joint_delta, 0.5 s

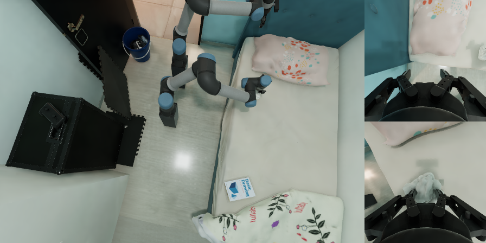R joints 189 -50 78 -129 -78 -50, 722 56 539, 14 24 -96, 87 -49 1, 55. L joints -169 -74 78 -104 -89 6, 610 511 782, 17 4 -98, 9 -100 -3, 85. Camera 221 -673 1881, -5 23 -97, 98 21 0

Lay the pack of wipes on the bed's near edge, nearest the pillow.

R499512511479501499460 L500500500500500500501
